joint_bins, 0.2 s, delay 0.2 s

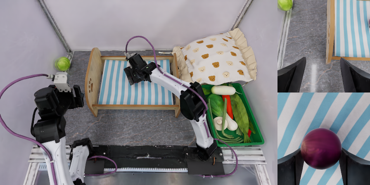R joints 43 124 109 -36 8 11, 410 59 117, 54 33 -77, 50 -87 -2, 63. L joints 14 37 64 -54 13 6, 201 320 301, 90 0 -44, 0 -100 0, 67. Camera -161 9 949, 50 3 -87, 1 -100 -3

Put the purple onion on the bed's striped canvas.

128 128 127 129 127 127 135 128 128 128 128 128 128 201
